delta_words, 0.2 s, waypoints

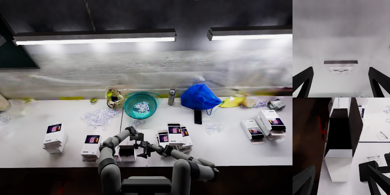R -92 1114 407, -90 43 0, 0 1 100, 73. L -119 1260 573, -1 98 18, -100 -2 4, 78. Camera 1289, -2 76 65, 100 3 0

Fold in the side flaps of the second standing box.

R right 0 tipaway 0 open 1 L down 12 near 4 tipnear 1 open 1
